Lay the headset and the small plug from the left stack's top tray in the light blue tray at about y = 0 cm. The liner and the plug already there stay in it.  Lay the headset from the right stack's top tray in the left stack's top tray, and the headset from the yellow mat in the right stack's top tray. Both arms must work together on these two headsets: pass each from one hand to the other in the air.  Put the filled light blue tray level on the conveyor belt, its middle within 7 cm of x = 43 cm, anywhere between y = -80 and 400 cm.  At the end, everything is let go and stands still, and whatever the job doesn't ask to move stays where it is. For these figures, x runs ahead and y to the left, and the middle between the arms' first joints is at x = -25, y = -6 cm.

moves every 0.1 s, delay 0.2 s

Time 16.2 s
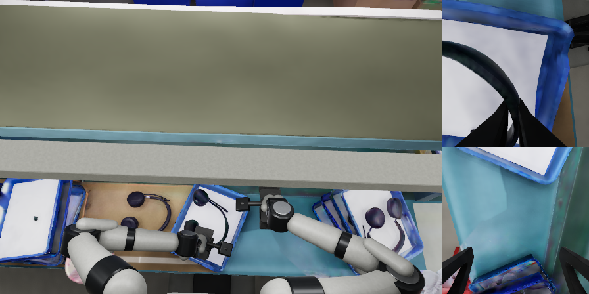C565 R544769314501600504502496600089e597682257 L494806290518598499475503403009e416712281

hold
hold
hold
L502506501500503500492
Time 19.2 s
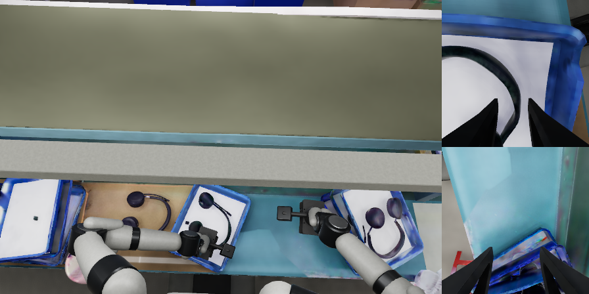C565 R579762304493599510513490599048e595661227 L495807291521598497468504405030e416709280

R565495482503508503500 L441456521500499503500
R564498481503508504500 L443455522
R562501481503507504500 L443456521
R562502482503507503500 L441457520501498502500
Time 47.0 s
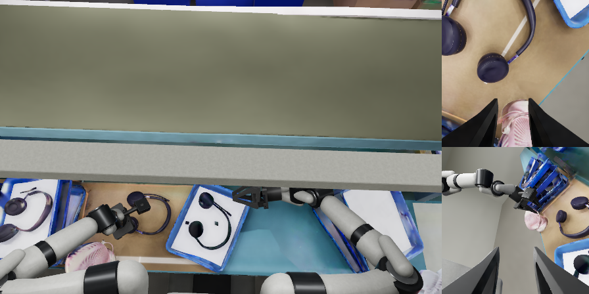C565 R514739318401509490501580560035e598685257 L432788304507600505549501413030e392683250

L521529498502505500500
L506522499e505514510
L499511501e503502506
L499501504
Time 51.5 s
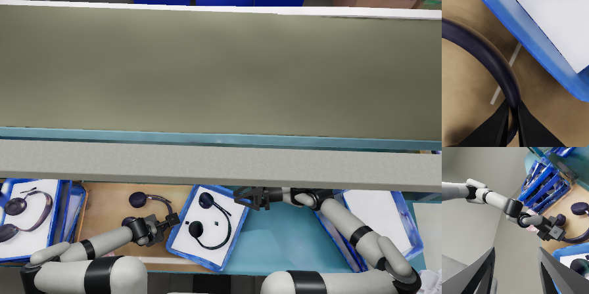C565 R515743318401502489494574567044e598690257 L447815303513599507540502408009e396707259

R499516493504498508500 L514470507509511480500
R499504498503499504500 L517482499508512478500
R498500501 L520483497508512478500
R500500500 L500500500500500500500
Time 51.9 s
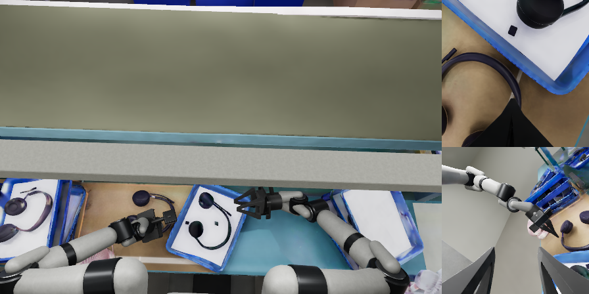C565 R516751315401491486484567572044e598698258 L455800306541590514526503404000e393695254

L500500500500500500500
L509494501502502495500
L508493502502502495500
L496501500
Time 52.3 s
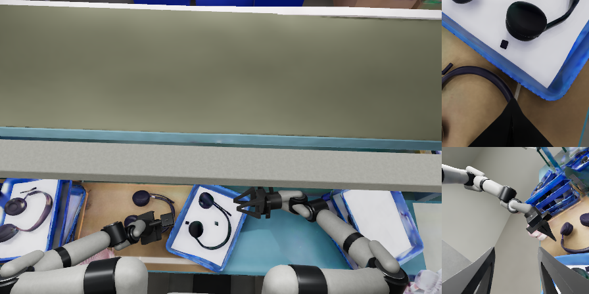C565 R516751315401491486483567572044e598698258 L458798306550585515522504403000e392694253

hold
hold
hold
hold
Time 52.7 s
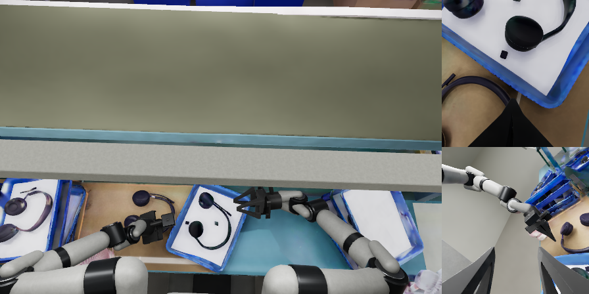C565 R516751315401490486483567572044e598698258 L457799306549586515523504403000e392693253

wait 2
L496501499499499504536
L492502498498498507536
L487504496496496514529
L481506495494495519509
L482506496495495520500
L485504498496495518500
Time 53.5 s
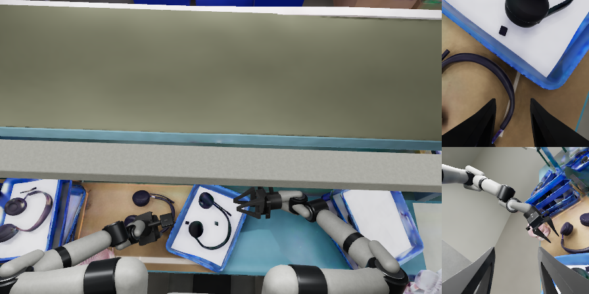C565 R516751315401490486483567572044e598698258 L448802303529595510528501404035e393694254

L492502499497497512500
L498501500499498507500
hold
L502500500
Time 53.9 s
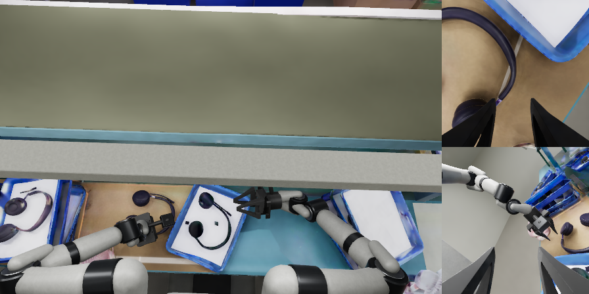C565 R516751315401490486483567572044e598698258 L443804302509599507533503406035e394697256

L503499501
L503499500
L503499500
L503499500
L502499501
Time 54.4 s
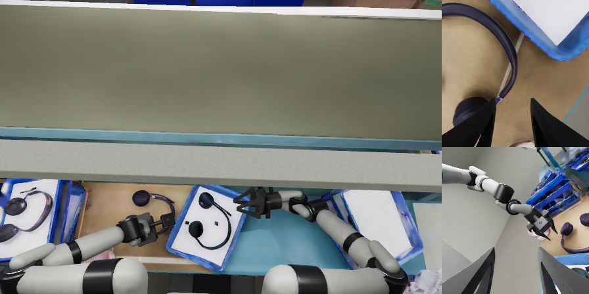C565 R516751315401490486483567572044e598698258 L443804302508599507534503406035e394697257

L502499501
hold
hold
hold
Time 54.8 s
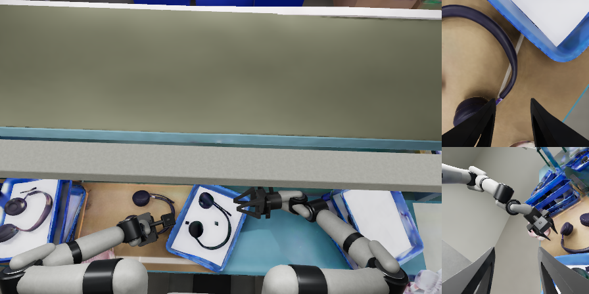C565 R516751315401490486483567572044e598698258 L443803302509599507534504406035e394697257

hold
L503509501500501499500
L505517502
L507530503500501499500
L510539501499501498500
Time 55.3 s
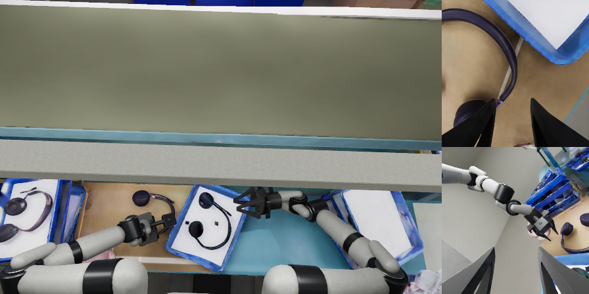C565 R516751315401490486483567572044e598698258 L444806303509599507533504406035e395700258

L509537502
L507530501
L504520501
L503513501
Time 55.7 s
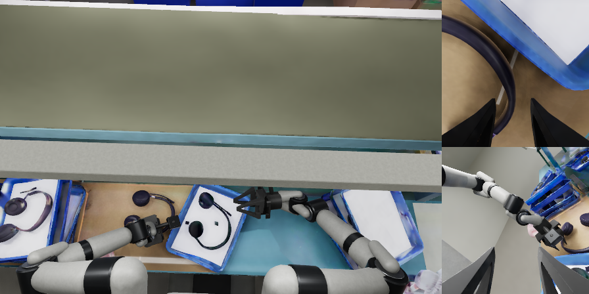C565 R516751315401490486483567572044e598698258 L447819303511599506532502405035e397709260

L501506502
L500503502
L499501501
L499502501
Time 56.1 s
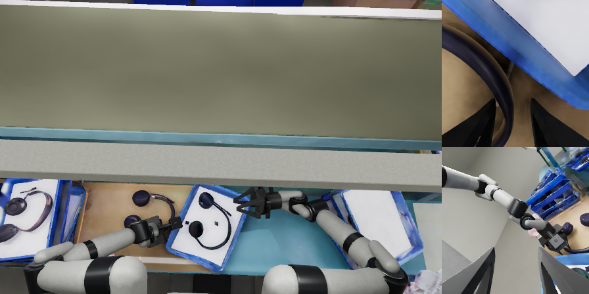C565 R516751315401490486483567572044e598698258 L448822303511599506532502405035e399713261

L499502501
L499501501
hold
hold
L499501500500500500465
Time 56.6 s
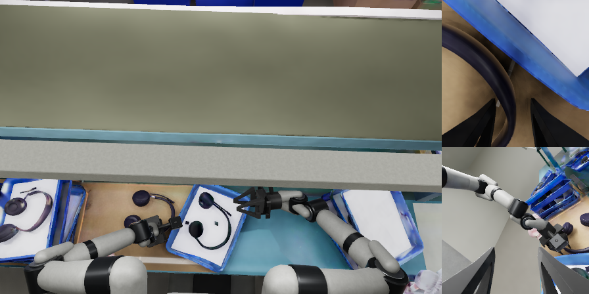C565 R516751315401490486483567572044e598698258 L447822304511599506532502405035e399713261

L499500500500500500465
L499500499500500500479
L500500499500500500492
L501500499500500500492
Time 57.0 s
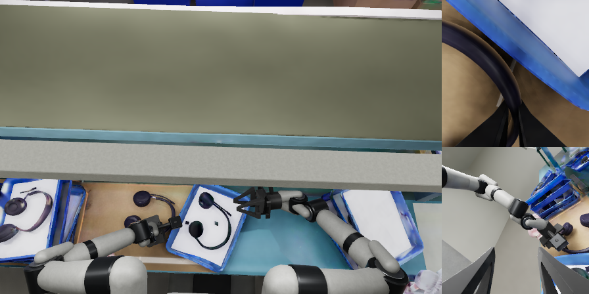C565 R516751315401490486483567572044e598698258 L447822304511599507532503405009e399713261

L501501499500500500492
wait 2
L500492499
R499501500500500499500 L500483499
L504462501501502496492
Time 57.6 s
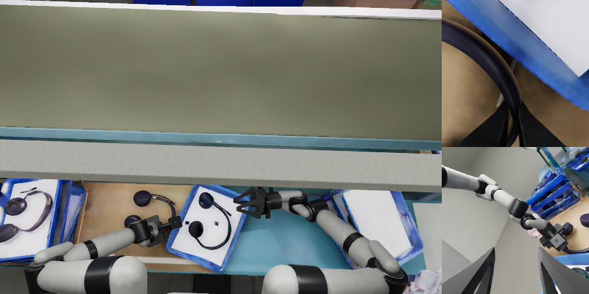C565 R516751315401490486483567572044e598698258 L448822304511599507532503405009e398711260

L502447505503503494493
L509453509507507486493
L515469508509509480493
L514480502508510479493
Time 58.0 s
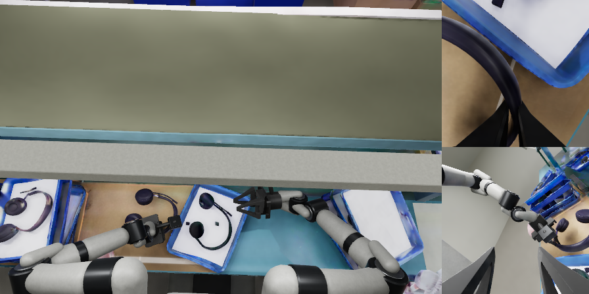C565 R516751315401490486483567572044e598698258 L453805304525596510527503404009e395702257

L516482501508510479493
L519479505508511478493
L522477505508511478493
L526475505509511478493
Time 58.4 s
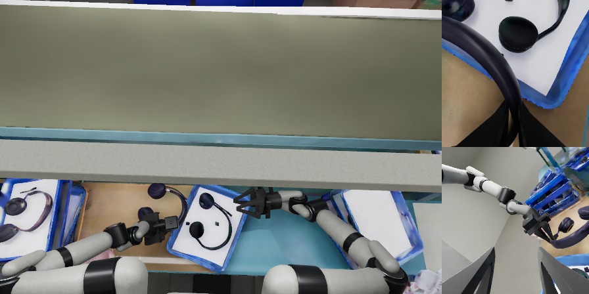C565 R516751315401491486484567572044e598698258 L462797304556582513514506401009e392695253

L530474504508510478493
L534471504508511477493
L538468505508511476493
L541465505509511476493
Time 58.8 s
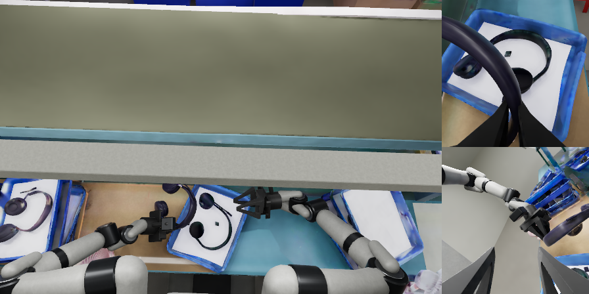C565 R516751315401491486484567572044e598698258 L472787305580559510502514401009e392698253

L542465505509511476493
L538468504508510478493
L534472504506509480493
L524480503504506486493
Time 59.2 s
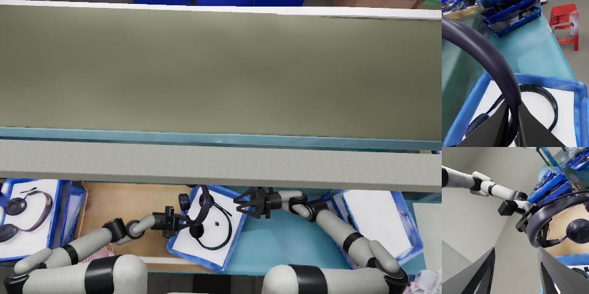C565 R516751315401491486484567572044e598698258 L488774306596529501493526404009e394707256

L516486504503504491493
L507491502502502496493
L502495503
L501496503
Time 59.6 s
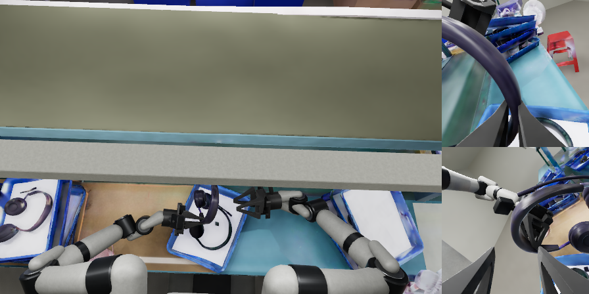C565 R516751315401491486484567572044e598698258 L494769306599516496491529405009e397714258

L501496502
L501496502
L501497502
L501498501
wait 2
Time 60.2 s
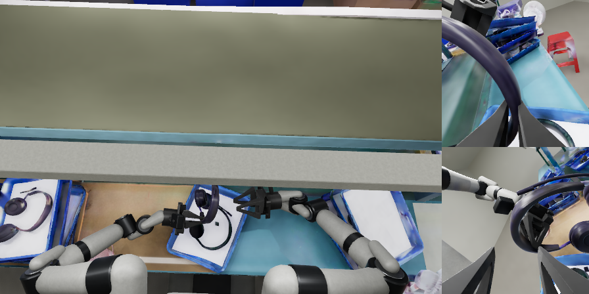C565 R516751315401491486484567572044e598699259 L495769306599516496491530405009e397715258

hold
R492500497500500501500
R483500495501500502500
R470498491502499503500
R461498488502499503500
R464498489
R471497492
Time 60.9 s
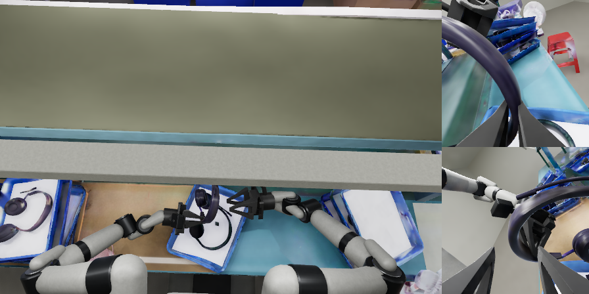C565 R506751313401490486483565574044e597701260 L495769306599516496491530405009e397715258

R483498496
R488499496
R495500498
R498500498
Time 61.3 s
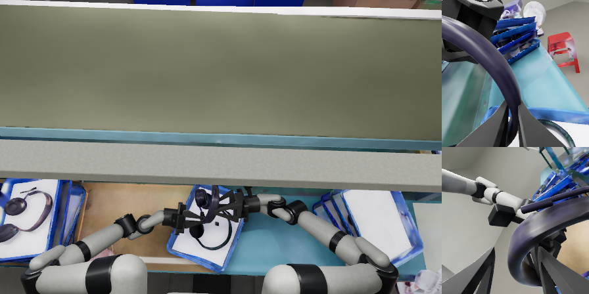C565 R498750312402489486482565574044e596703261 L495769306599516496491530405009e397715258

hold
hold
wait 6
R500500500500500501460
R500500500500500501460
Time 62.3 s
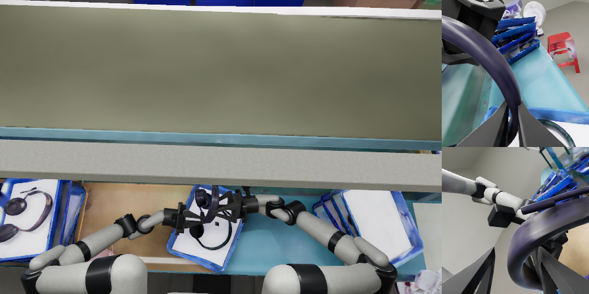C565 R497750311402489486482565574044e596704261 L495769306599516496491530405009e397715258

R500500500500500500469
R500500501500500500482
R500500501500500500482
R500500501500500500483
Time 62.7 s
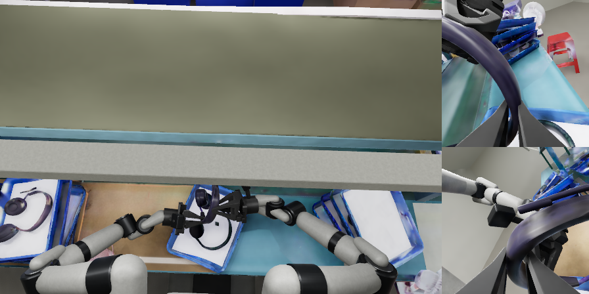C565 R497750311402488486482565574018e596704261 L495769306599516495491530405009e397715258

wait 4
L499500501500500500529
L500500501500500500529
L500500500500500500523
L499501499500500500505
hold
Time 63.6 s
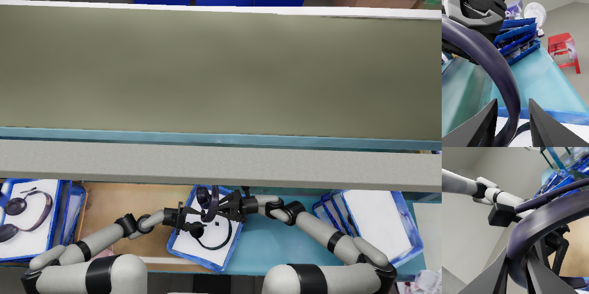C565 R497750311402488485481565574016e596704262 L495768306599515496491530405035e397715258

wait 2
R509501501 L491499500
R518502503 L483498500
R541501499503500494490 L469503499501499507500
R559499497507500488490 L460508496502499514500
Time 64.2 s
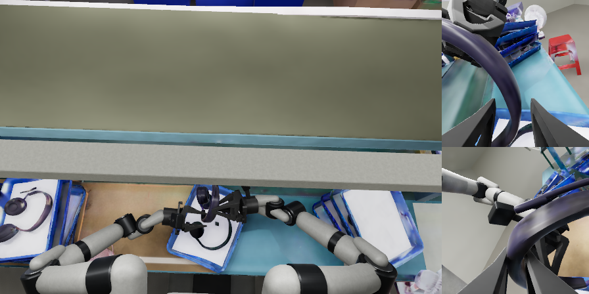C565 R499750310402488484480565573016e597701260 L493767307599513496492531405035e396712257

R570494490513499480490 L470515494504499521500
R569489484516499476490 L486522493504498525500
R569487480516498474490 L495524490504497526500
R571489479515499473490 L495522491505497526500
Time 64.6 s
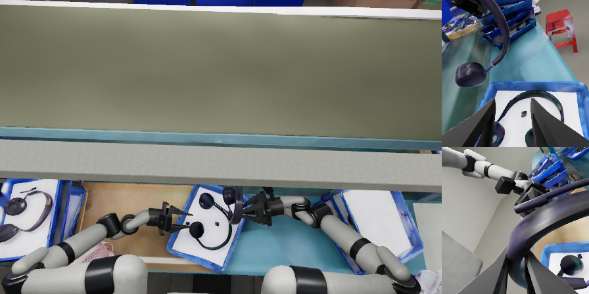C565 R523749307402513484494557582016e600686250 L481773305592539499486532406035e393702255

R570489479515499474490 L492522492505497527500
R570487480516499474490 L493522492505497527500
R570488480515499474490 L494521491505498526500
R569487479515499474490 L494521490505498526500
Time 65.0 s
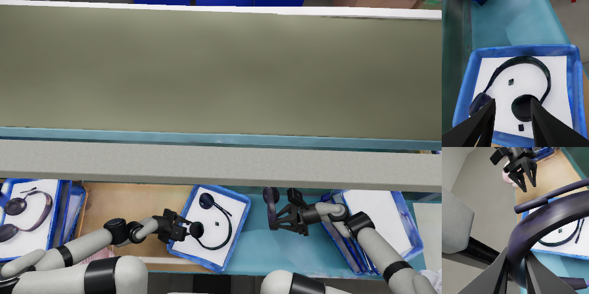C565 R550746298414550488510538592016e597665233 L480783301572569507477532408035e392696253

R569487479515499474490 L494522481505498526500
R569487479516499474490 L497521471505498525500
R571489481516500474490 L498520461504498524500e510516513
R573492482516501474490 L498520457504498524500e515524521
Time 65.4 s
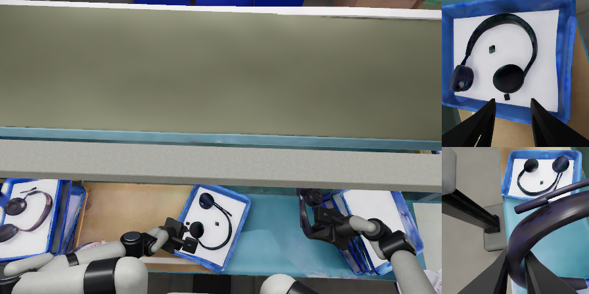C565 R576742289438578498515514598016e589653218 L476792294540590517469531410035e394698254

R573499485515501476490 L500518468505499521500
R572504487513500478490 L502517481506499516500
R570514491511500481490 L503518488502500508500
R567520495510500483490 L505518493
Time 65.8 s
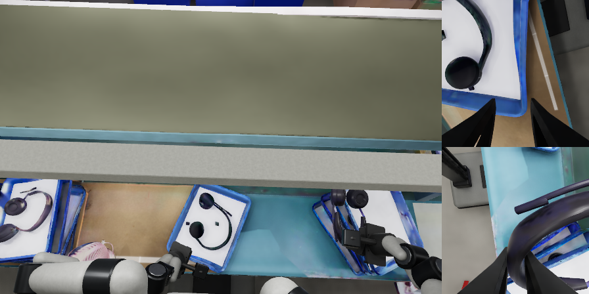C565 R604742282467593515514489598016e585650212 L474800280512596524464527411035e399707259

R561531501508499487490 L501510501
R556538504507499489490 L500504499
R555542506506499491490 L502502496e503499505
R553543506505499492490 L501501497e503499506
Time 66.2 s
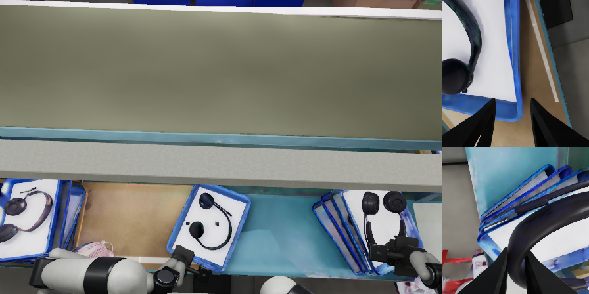C565 R631752281488595528511474596016e590655219 L475804279509597524463526411035e402713262

R543543506503499493490
R532542508503498494490
R513531509503499497490
R501522507
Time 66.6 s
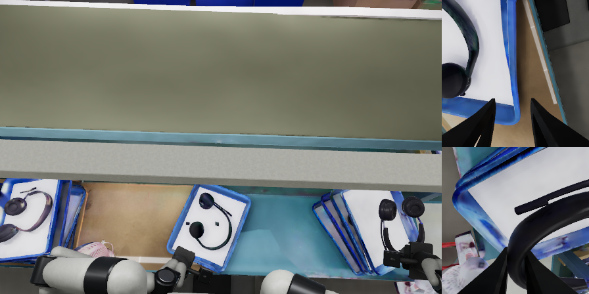C565 R650769282498595532507468595016e597666232 L476805278510597523463525411035e402713263

R498508503
R502501501
R504498500
R503498500
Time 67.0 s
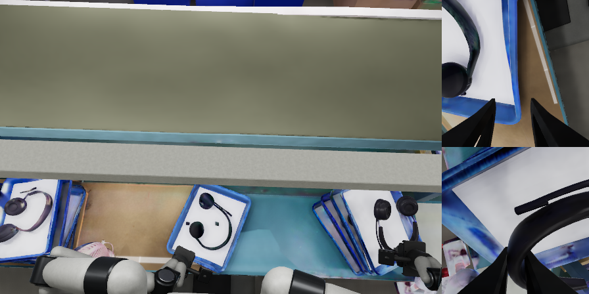C565 R649775283497594533506467594016e599671236 L475805278510597523463525411035e402713263

R503498500
R504498500
R503498499
R502499499
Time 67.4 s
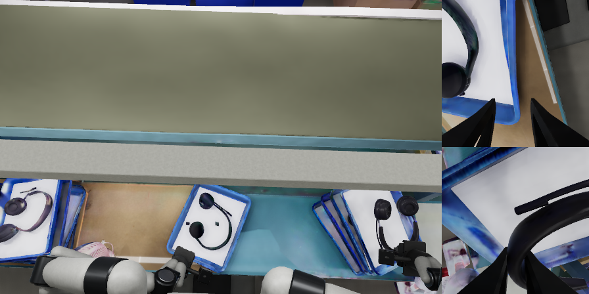C565 R649775284498594533506467594016e599671236 L475805278510597523463525411035e402713263

R502499499
hold
hold
hold
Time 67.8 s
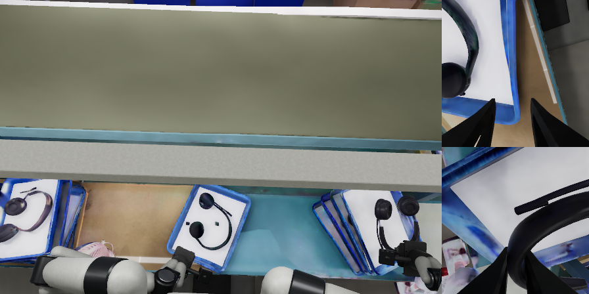C565 R650775284498594533506467594016e599671237 L475805278510597523463525411035e403714263

R499507500499501501490 L502508502
R497513500498502502490 L504515503500499501500
R494524502498502502490 L507526506
R489531507499502503490 L509533506
R488529508500501503490 L507531505
R490523508 L507524502
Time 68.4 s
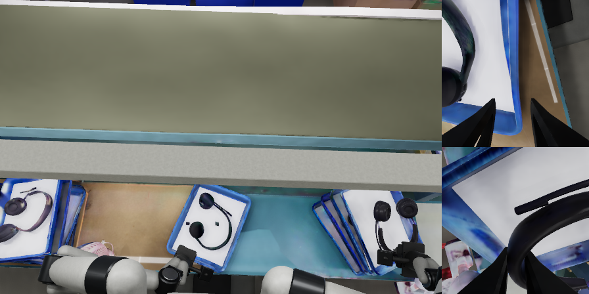C565 R649781283498595531509469595016e600674238 L476814282508597524463525411035e405719264

R495514507 L505516501
R497509505 L504511501
R498503505 L503505499
R499501505 L503502499
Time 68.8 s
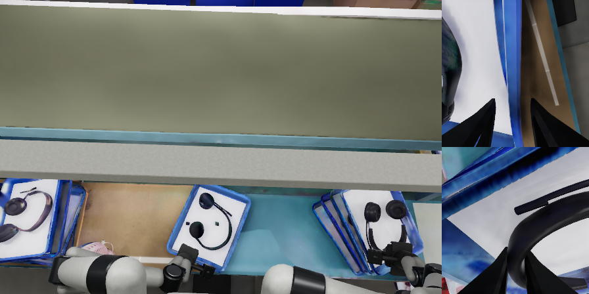C565 R646788284496595530509470595016e601679241 L477821282508597524463525410035e408724264

R498501504 L503500500
R498500505 L502500500
R498500505 L502500500
R498501504 L502500500
R498501504
R499500502
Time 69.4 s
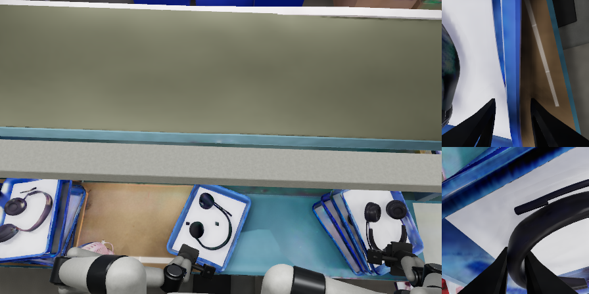C565 R646788284497595531509470595016e601679241 L477822283508597523463525410035e408725264

hold
hold
hold
R500500500500500500515 L500500500500499500465
R500500500500500500515 L500500500500499500465
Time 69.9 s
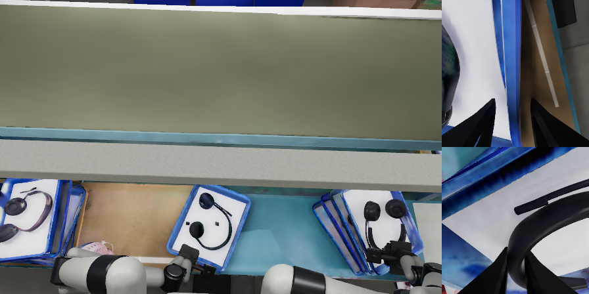C565 R646789285496595531510469595016e601679241 L478822282509597523463525410035e408725263

R500500500500500500514 L500500499500500500478
L500499501500500500488
L500499501500500500488
L500500500500500500488
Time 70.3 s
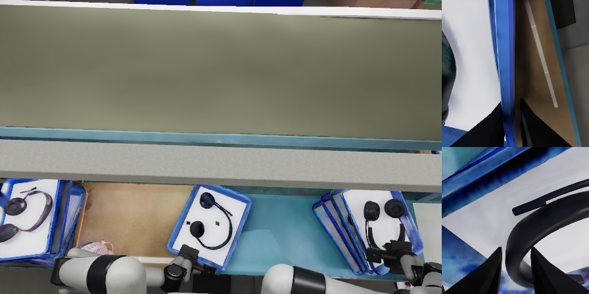C565 R646788285496595532510469594030e601679241 L478822282509597523464524410014e408725263

hold
R500494497
R501487495
R502469490 L500491500
R503457484 L500483501
R505453483 L496474519501498500490
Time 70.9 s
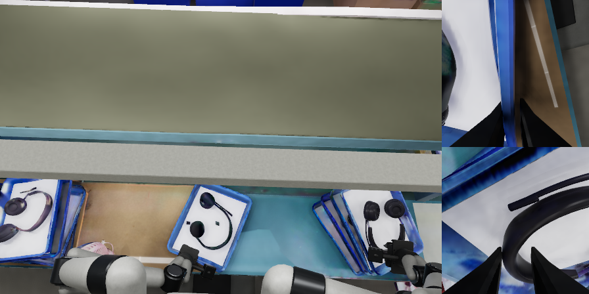C565 R646784285496595532509468594030e600675239 L478821281509597522464524410014e407724264

R505457484 L489470539502496500490
R500472488 L482479562504494500490
R499482492 L481490569504494500490
R499492495 L479498565502493501490
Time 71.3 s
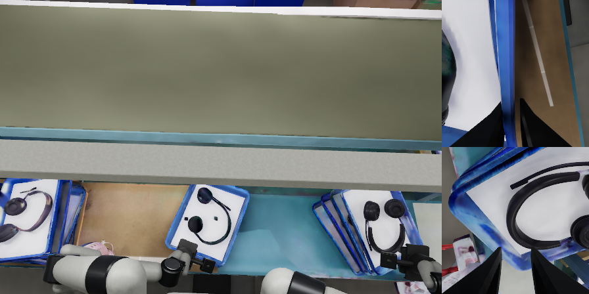C565 R648767279498594533510468594030e597666232 L475812292509597521469523408014e405719265

R497498498 L480499562501493501490
R498500498 L483497565501493500490
R498500498 L485495567502494499490
R498500498 L485495567502494499490
